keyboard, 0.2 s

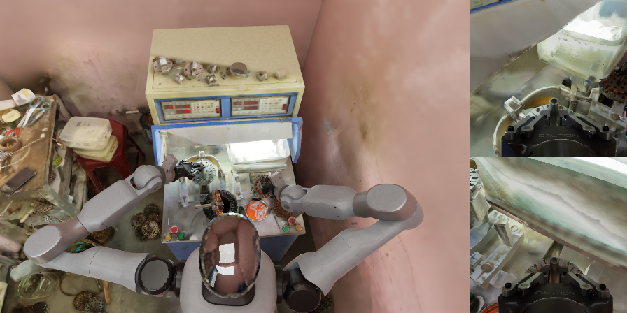R 150 1160 572, -27 74 62, 84 -13 52, 13. L -121 1086 600, 60 61 52, 65 0 -76, 13. Camera 1263, 2 86 52, 100 -2 0

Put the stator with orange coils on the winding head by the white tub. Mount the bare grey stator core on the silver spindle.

R> x13 L> a1 f3 x13
